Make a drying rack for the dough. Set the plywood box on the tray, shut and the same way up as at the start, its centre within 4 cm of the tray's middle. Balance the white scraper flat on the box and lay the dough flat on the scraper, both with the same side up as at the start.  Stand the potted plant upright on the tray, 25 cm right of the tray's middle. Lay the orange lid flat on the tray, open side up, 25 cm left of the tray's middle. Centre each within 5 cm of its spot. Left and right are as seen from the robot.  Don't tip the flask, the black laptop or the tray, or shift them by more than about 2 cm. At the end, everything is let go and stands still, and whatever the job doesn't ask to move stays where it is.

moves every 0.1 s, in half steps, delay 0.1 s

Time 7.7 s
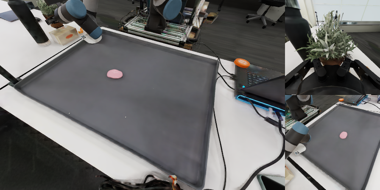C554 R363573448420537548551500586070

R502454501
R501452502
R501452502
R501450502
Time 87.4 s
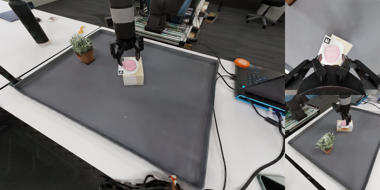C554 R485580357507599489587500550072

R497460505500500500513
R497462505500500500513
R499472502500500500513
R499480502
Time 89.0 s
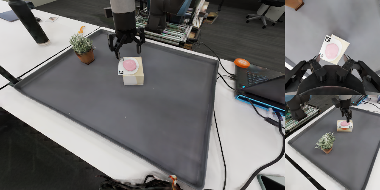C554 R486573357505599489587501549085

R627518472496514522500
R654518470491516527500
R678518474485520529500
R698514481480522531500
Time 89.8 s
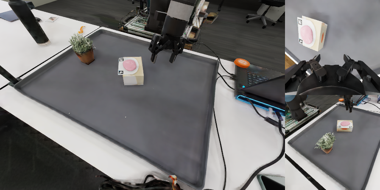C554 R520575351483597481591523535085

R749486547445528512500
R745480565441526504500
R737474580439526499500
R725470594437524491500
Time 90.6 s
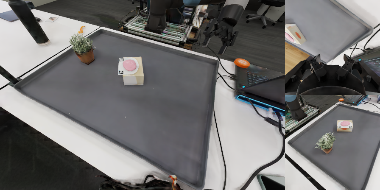C554 R578567366471577443594533497085

R615474596460510476500
R590480582467508480500
R564486563477504486500
R541494542487502489500
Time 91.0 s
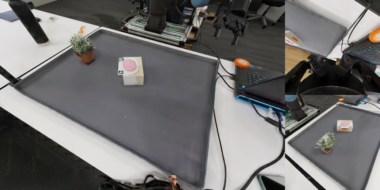C554 R593563377475567431597523487085

R524500526492500494500
R513504517
R507506510
R504506507
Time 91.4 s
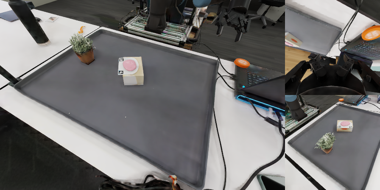C554 R597562380477565428597518485085

R502508506
R502506506
R501506504
R501504502
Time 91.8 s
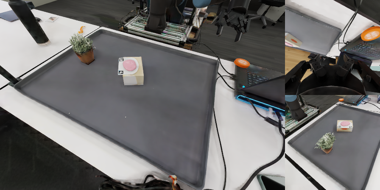C554 R597563381477565427597518485085

hold
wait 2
R509500495
R538508487491500498500
R577520478480496497500
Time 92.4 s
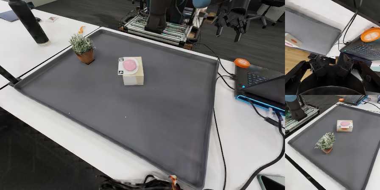C554 R597563381477565428597519485085

R622538475467494495500
R660560483458492491500
R682582504451492487500
R683602529449492481500
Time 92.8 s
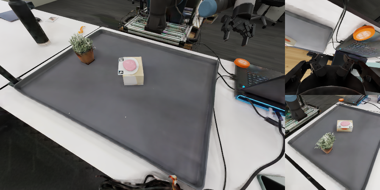C554 R607566379479559422598516486085

R669614551450494479500
R639612564457494479500
R601592561468496482500
R563564546478498488500
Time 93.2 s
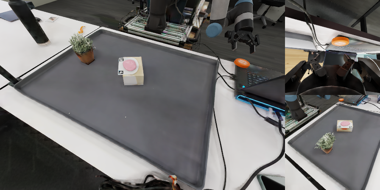C554 R630580383485541410599505486085

R535538529488498493500
R519520515493500496500
R510508507
R505502503
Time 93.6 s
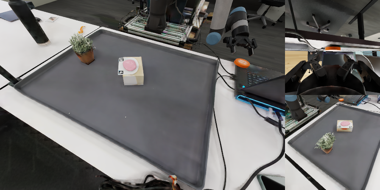C554 R636586387488535407599501487085

hold
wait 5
R498510480
R494530443
R492540423
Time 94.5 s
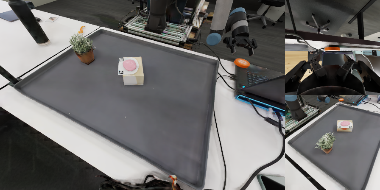C554 R636586388488534407599500487085

R491536432
R491528448
R493516469
R495510483
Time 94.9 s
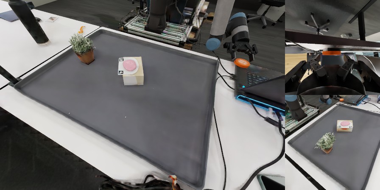C554 R636590380488534407599500487085

R495506491
R496504495
R496502495
hold
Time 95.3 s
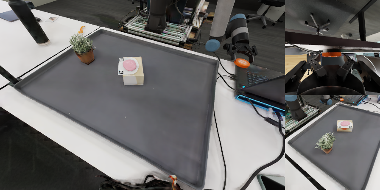C554 R636591378488534407599500487085

hold
hold
hold
hold
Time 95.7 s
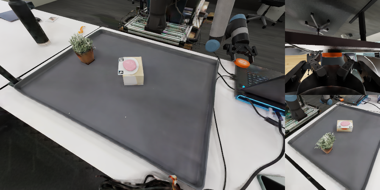C554 R635591378488534407599500487085

hold
R501498502500498500465
R501500502500498500465
R501500502500498500465
hold
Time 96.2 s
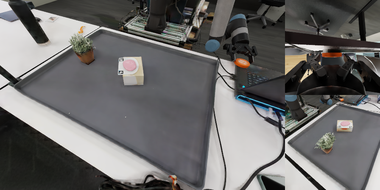C554 R635591378488534407599500487079

R501500502500500500476
R500500500500500500482
R500500500500502500482
R500500500500500500482
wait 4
R500486500
R500474500
R500464500
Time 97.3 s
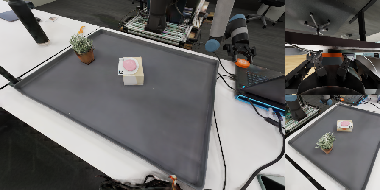C554 R635591378488534407599500488068

R500456500
R500450500
R500460500
R500470500
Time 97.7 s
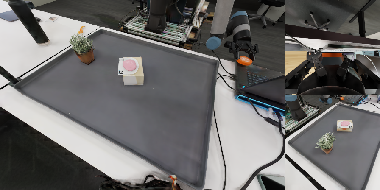C554 R635587378488534407599500488068

R500482500
R502490499
R502494499
hold
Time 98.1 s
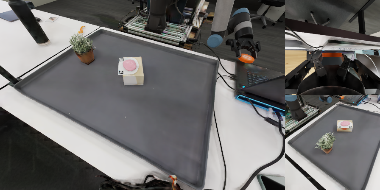C554 R635584378488534407599500488068

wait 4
R498502499
R492502494502500506490
R483498486502500514490
R471496477503500524490
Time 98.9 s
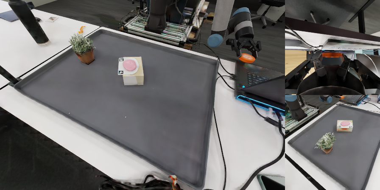C554 R635584378488534407599501488068

R460492468504498534490
R447488459506498544490
R434484450507498552490
R424480445509498560490
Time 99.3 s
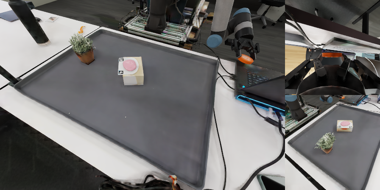C554 R631583375485534407598513489068

R412478440511496566490
R405476436515496573490
R396474436516496577490
R390474436519496580490
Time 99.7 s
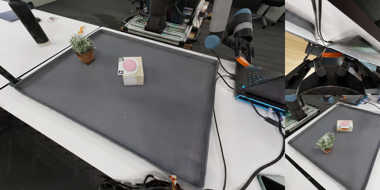C554 R622581368478533408592539492068

R386472435521496581490
R382472438524498583490
R381472441528498582490
R380472445529498581490
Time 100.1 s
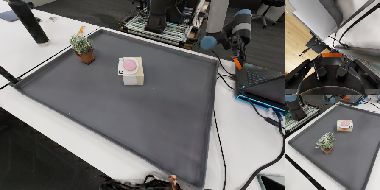C554 R611578361470532410576565497068

R381472449531498579490
R384474452530498577490
R390476457531498572490
R396478463529500566490
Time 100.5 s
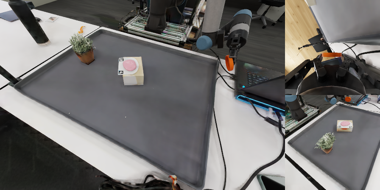C554 R597575354460531413550586507068

R406480469530500560490
R416480474526500553490
R427484479523500543490
R439486484518500534490
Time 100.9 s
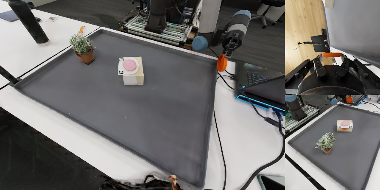C554 R586573350453529417525595519068

R455490488513500525490
R469492492509502516490
R480494495505502509490
R487496498
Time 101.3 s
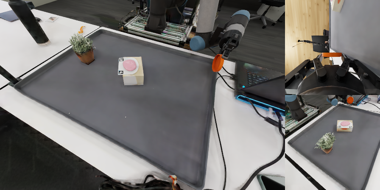C554 R579572348449529419512596526068

R491496498
R494496500
R496496499
hold
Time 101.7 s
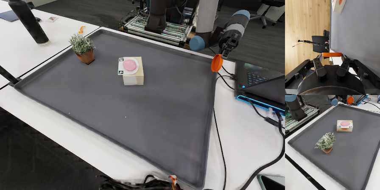C554 R578571348448528419510596527068

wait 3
R497504497505500503490
R483512484515500515490
R463524467534500530490
R439538447553500547490
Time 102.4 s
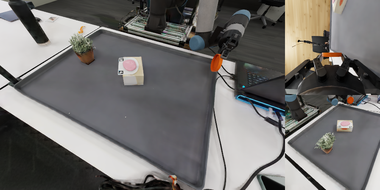C554 R577571347447529420508595529068

R413550429574500562490
R388560420591498572490
R366566418608496577490
R351570422618492577490
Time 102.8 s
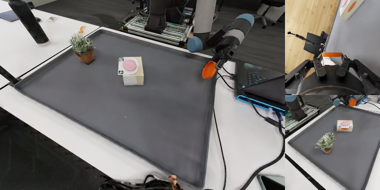C554 R568577340439536429487583554068

R343568433623490573490
R343562445622490563490
R355554458613488553490
R375544471597490541490
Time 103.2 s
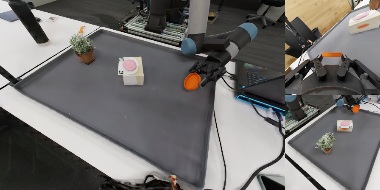C554 R549585331428546448465540585068

R405532481573492529490
R438520489549494517490
R465512493527496509490
R482506497514498504490
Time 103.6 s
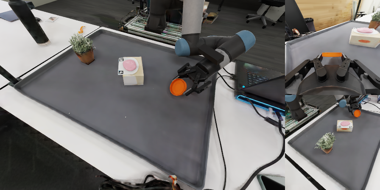C554 R537589329423551462459505591068

R493504496507500502490
hold
hold
hold
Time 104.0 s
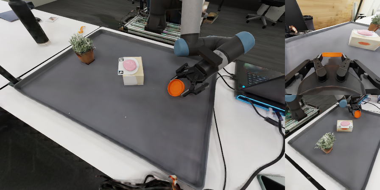C554 R535590328422551464458500591068

hold
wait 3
R501508502
R501512502
R501516502
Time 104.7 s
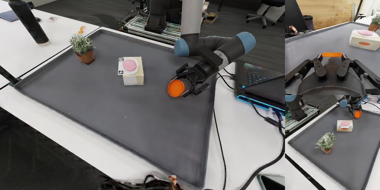C554 R535590328422551465459500591068

R501514502
R505514503500498500514
R507512502
R509510504
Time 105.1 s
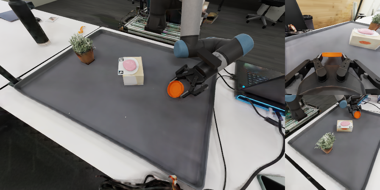C554 R535591328422551465459500591068

R510510505
R510510505
R512510505500500500489
R512510505500500500489
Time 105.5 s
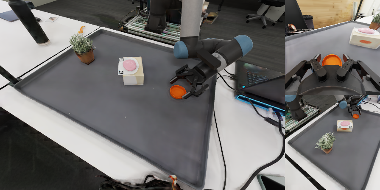C554 R535592328422551464459500591082

R512508505500500500489
R512508505
R512506505
R512506505
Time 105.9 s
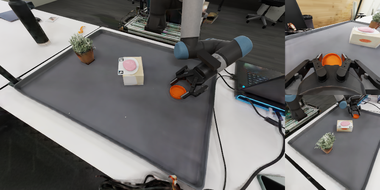C554 R536593329422551465459500591071

R511506503
R511506503
R511508503
R511508503
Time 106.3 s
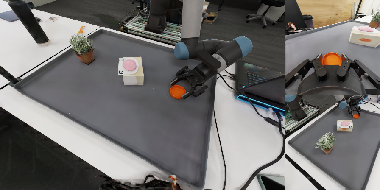C554 R537594329422551465459500591071

R511508503
R511506503
R512506505
R509506504
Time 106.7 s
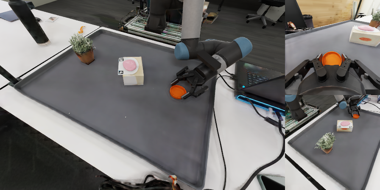C554 R537595329422551465459500591071

R509504504
R507504504
R507504502
R507502502
R507502502
R507502502
R505502503
hold
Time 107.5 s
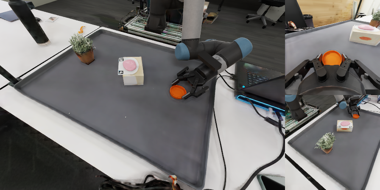C554 R538595329422551465459500591071

hold
hold
hold
R498498499500500500514
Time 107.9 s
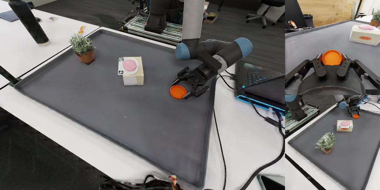C554 R539596330422551464458500591071

R498498499500500500514
R499498498500500500514
R499498498500500500514
R498500499
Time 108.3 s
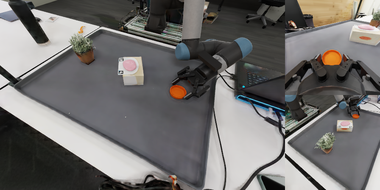C554 R539596330422551464458500591082

R498500499
R499500498
R499500498
R499500498
R498500501
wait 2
R507492504
R517484508
R524476512
R531468514
